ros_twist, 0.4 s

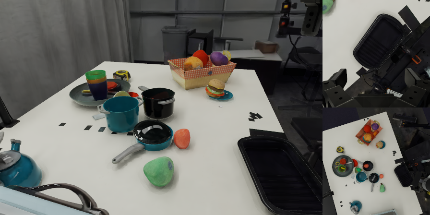R 328 -5 346, -2 0 -100, -68 -73 1, 85. Camera 507 404 403, 19 -85 -49, -98 -21 -1

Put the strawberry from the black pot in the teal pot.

twist: {linear: {x: 0.125, y: -0.035, z: -0.045}, angular: {x: 0.24, y: -0.08, z: -0.49}}
gripper: {position: 0.085}
